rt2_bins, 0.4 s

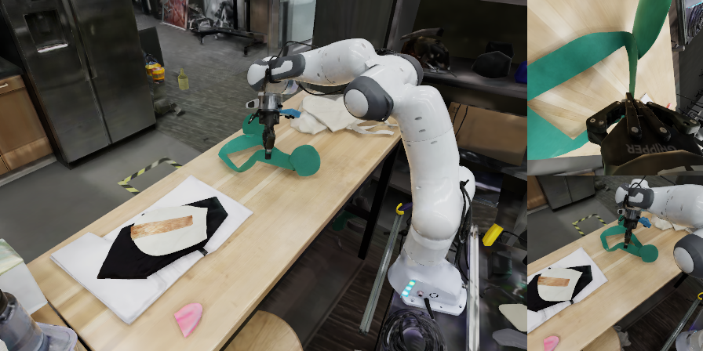R 568 -157 97, -20 46 -87, -53 70 49, 2. Camera 132 776 838, 34 -70 -63, -90 -44 1

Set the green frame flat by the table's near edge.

0 85 142 129 127 128 128 254
